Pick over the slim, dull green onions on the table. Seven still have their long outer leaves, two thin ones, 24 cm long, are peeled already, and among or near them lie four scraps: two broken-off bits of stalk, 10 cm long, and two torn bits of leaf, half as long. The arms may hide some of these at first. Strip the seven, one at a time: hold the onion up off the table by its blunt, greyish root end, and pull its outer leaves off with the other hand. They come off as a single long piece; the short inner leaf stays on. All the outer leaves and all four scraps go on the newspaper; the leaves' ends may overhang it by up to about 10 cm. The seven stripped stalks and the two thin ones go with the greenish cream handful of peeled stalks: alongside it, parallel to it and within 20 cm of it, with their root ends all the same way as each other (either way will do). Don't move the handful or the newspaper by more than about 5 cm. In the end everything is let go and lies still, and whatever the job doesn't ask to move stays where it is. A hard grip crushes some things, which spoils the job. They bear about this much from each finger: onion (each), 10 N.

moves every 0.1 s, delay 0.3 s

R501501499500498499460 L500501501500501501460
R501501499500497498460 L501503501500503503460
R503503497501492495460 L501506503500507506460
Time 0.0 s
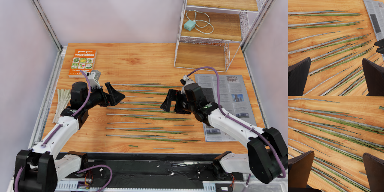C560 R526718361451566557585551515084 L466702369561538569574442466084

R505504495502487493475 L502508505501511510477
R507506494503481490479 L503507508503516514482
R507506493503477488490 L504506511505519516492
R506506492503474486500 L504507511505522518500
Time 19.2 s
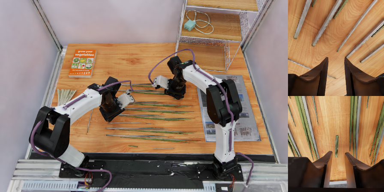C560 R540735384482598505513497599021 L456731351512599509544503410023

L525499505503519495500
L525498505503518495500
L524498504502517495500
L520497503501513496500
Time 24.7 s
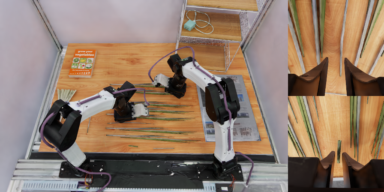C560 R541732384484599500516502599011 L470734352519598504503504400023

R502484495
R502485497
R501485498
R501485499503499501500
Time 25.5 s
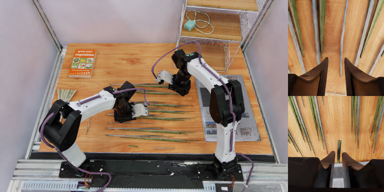C560 R544724383484599501515502599011 L470734352519598504503504400023

R500504501
R500504501
R500504501
R500504501
R500504501
R500504501
R500504501
R500503501
R500503500
R500503500
R500503500
R500502500
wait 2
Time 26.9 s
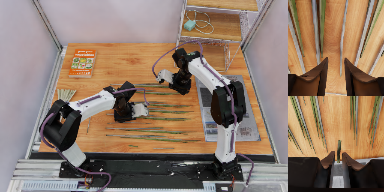C560 R545722383483599502515501599011 L470734352519598504503504400023

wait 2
L503501499499501498500
L506502498499502496500
L509502497498502495500
L508505495497502496500
L505508494496502498500
L503510494495502499500
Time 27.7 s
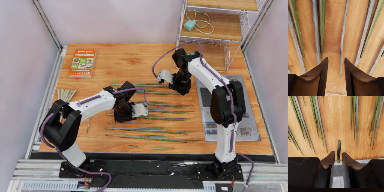C560 R544723383483599501515501599011 L470734352520598504503504400023

L502511494495501500500
L501510494495501500500
L502509495496501500500
L501509495496501500500
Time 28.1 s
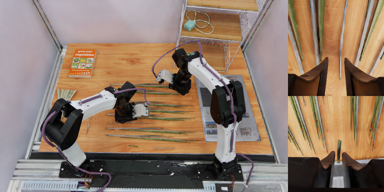C560 R544723383483599501515501599011 L471736351520598502503501400023

L501509494496501500500
L501509494496501500500
L501509494496501500500
L501510493495501500500
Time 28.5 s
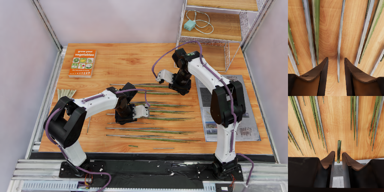C560 R544723383483599501515501599011 L470739350518598499503498400023

L500500500500500500500
hold
hold
hold
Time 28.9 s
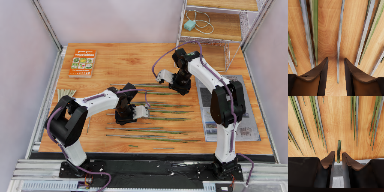C560 R544723383483599501515501599011 L470739350517599498503497400023

L500501499500500500483
L500502499499500500483
L499502499499500500488
L499502498
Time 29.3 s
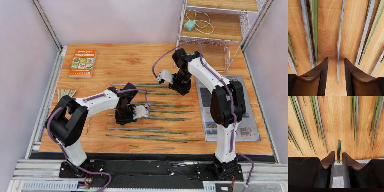C560 R544723383483599501515501599011 L470739350517599498503497400021

L499495498
L500488498500500500500
L495469499
L490451499
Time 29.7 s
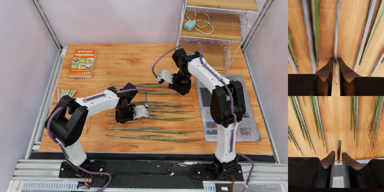C560 R544723383483599501515501599011 L470739351517598498503498400005

L485441499
L480440497
L480460492497501502500
L484479488495502503500
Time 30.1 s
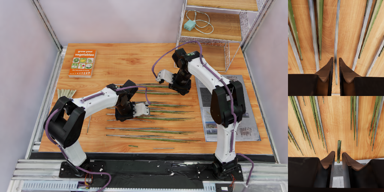C560 R544723383483599501515501599011 L471729353519598501503500400005

L489493487495502503500
L492496490496502502500
L495496494497502501500
L496496495
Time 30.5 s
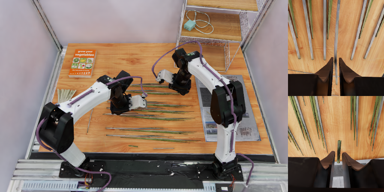C560 R544723383483599501515501599012 L467720353518598500504500400005

L497496496
L499497498
L500497499
L502497500
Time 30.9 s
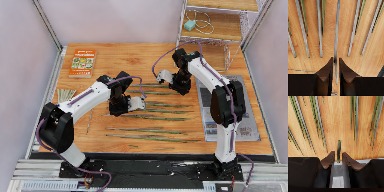C560 R544723383483599501515501599012 L466720351516599498502497400005

L502498501
L502499500
hold
hold
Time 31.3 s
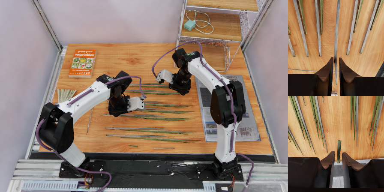C560 R544723383483599501515501599012 L465719351516599497502497400005

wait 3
R507500500500502500500 L498501501501497500500
R514501499501505500500 L496501502501495500500
R529501499502510500500 L491502503501490500500
R542502497503514500500 L486503503501485500500
R543499496503515500500 L485504502501484500500
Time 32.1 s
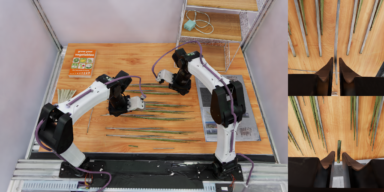C560 R545723383483599501515501599012 L466719351518598498502497400005

R544497498506516501500 L483506501500482500500
R542497500507516501500 L483506502500481501500
R545502497506517500500 L482507503500480501500
R534501498505514500500 L486507502500484501500
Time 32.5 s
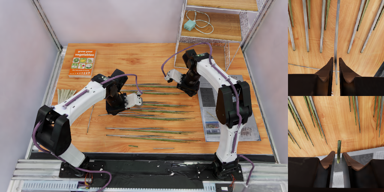C560 R556724382484599503527502596012 L463718352519598501513499401005

R534506499505514500500 L485507502501484501500
R535509498505514500500 L483506503501482502500
R538512497504515500500 L481506503501480502500
R537518496502514499500 L477506505501476502500
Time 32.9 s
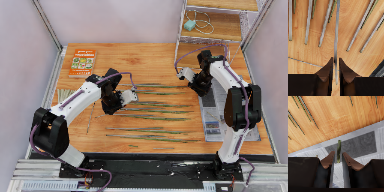C560 R570725382484598510543498590012 L458718353520598505529499404005

R531522497500513499500 L474507505502473501500
R517524495498508499500 L472507506502471501500
R508525494495505499500 L471507507502470501500
R503523493495502499500 L472507508502470501500
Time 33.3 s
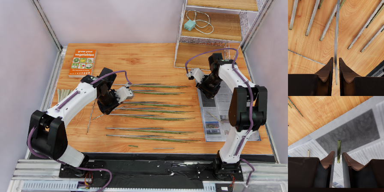C560 R581730381485598513555497583012 L453719355520598510547499412005

R502522492495502499500 L472508508502469501500
R502515493496502499500 L472508507502469502500
R502512493497501499500 L472507507502469501500
R501511493497501499510 L472507507502469501500
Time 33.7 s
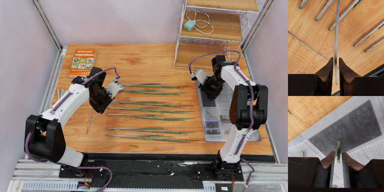C560 R583733381486598511557499582012 L445719357517597517569500428005

R501511493497501499510 L471507507502468501500
R499506492497501499508 L471507507502468501500
R497500491497500500500 L471507508502468501500
R488490487498498500500 L471508507502469501500
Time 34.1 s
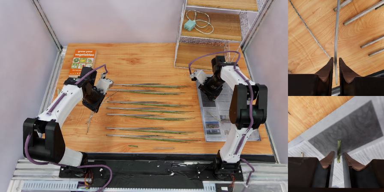C560 R583734381486598511557499582016 L438719358514597522585500447005

R478481482498496500500 L472509507502469502500
R467477476499494500500 L476516502501474502500
R459474471500493500500 L481521499500479502500
R460474470500494500500 L485525496499483502500
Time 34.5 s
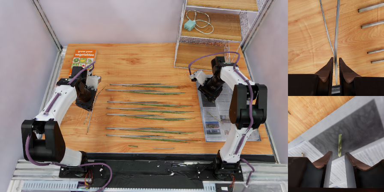C560 R582734380486598510557500582021 L430720360508596526596499474005

R461481469500495500500 L488527495497488502500
R462488469499496500500 L491529495496492503500
R462494467499496500500 L492533494494494503500
R470494474 L494530494494495503500
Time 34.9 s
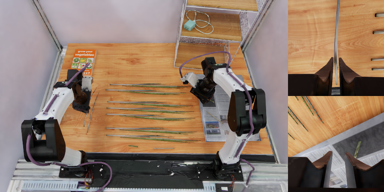C560 R570729375484598510550499586021 L426724359504596526600499492005

R470493476501498500500 L494527495494496503500
R468493477501498500500 L494522496494496503500
R462493475502497500500 L494521496494497503500
R468494479502497501500 L494520494493497503500
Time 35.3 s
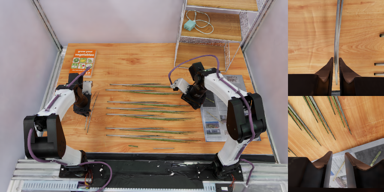C560 R558728366484599506545502589021 L425731357503598522600498495005

R468494480503498501500 L494517495495497503500
R468493481503498501500 L494514495496497503500
R462494478503497501500 L494513495496497503500
R467494481503497502500 L494512495496497503500
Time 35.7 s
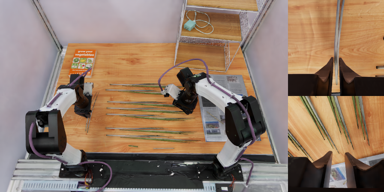C560 R549728359484599504540503591021 L425733357503598519600498495005

R468494481503498502500 L494512495496497503500
R468494481504499502500 L494511495497497503500
R462493478504497502500 L494511495497497503500
R466493481503497502500 L495510495497497503500
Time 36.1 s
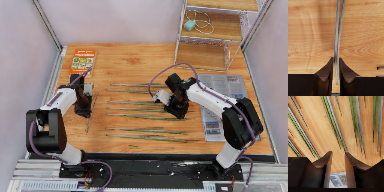C560 R538728353484599503536503593021 L425734357503598518600498496005

R467494482503498502500 L497507497498498502519
R466494484503499502500 L498503500499499502519
R459494482504497502500 L499500501500500501515
R462494486503497503500
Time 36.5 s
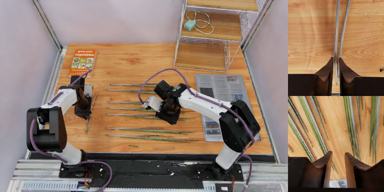C560 R527728345484599503531502595021 L424737356501599515600500498008

R461495488503497503500 L501496500
R461495488503498503500 L501492500
R455495484503497502500 L501489500
R460495485503497503500 L501488500
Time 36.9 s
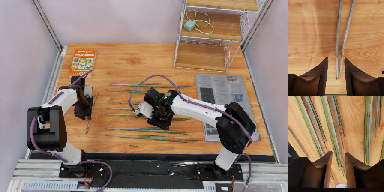C560 R518728339483599503526502596021 L424737356499599515600501499023

R461497485503497503500 L501479501
R462499485502498502500 L501470503
R456500482502497502500 L501463504
R461499485502497502500 L501466503
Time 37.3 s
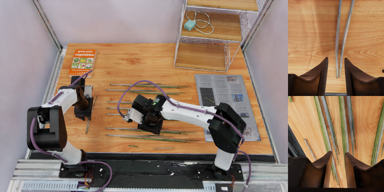C560 R507728333482598503521501598021 L424737355500599513600501499023

R464502484502497502500 L501467500
R468503486502498502500 L501470498
R467504487502498503500 L501470498
R468504486502497503500 L501471498
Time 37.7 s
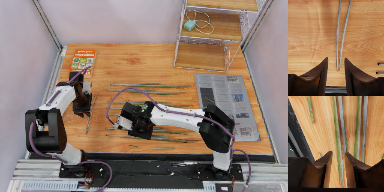C560 R497730328482598502517501599021 L424729356499599515600501498023

R475500491503498503500 L501476498
R478499495503499504500 L501481498
R479499496503499504500 L501484498
R480500496502499503500 L501485500
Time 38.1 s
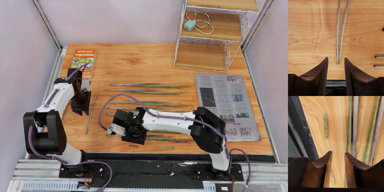C560 R490733323483599501514501599021 L424724356500599514600501498023

R480500495502498503500 L501485501
R481500495502498503500 L501484502
R483499496502498503500 L501484502
R484498497502499503500 L501485502
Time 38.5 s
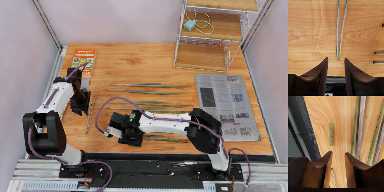C560 R487734322482598502513501599021 L424723355500599513600501498023

R484497497502499503500 L501486502503500500500
R484497497502499504500 L501486502503500500500
R486497498502499503500 L501486502503500500500
R488496498502499503500 L501488502503501500500
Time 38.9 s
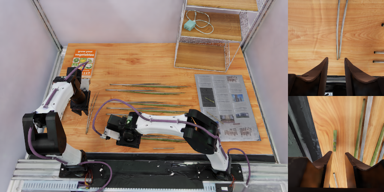C560 R485736321482598501512501599021 L424723355500599513600501498023

R489496499502499503500 L501493501
R490496499502499503500
R490495499502499503500
R490495499502499503500
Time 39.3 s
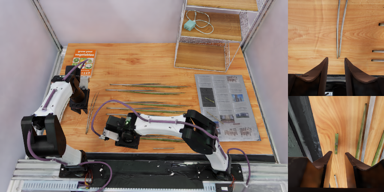C560 R484736320482598501512501599021 L424719356499599516600501499023

R491495499502499503500
R493497500
R497499501
hold
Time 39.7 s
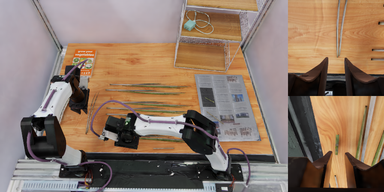C560 R482735320480598502511500599021 L424719356499599516600501499023

hold
hold
hold
hold
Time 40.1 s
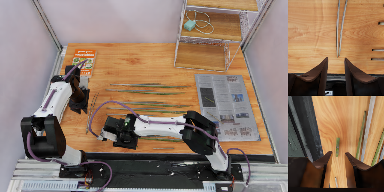C560 R481735320479598503511499599021 L424719356499599515600501499023

hold
R500503500499504500500
R499506499498507499500
R499507498498508499500
R500510499498506498500
R502510499498504498500
R502509499499502498500
R502509500499501498500
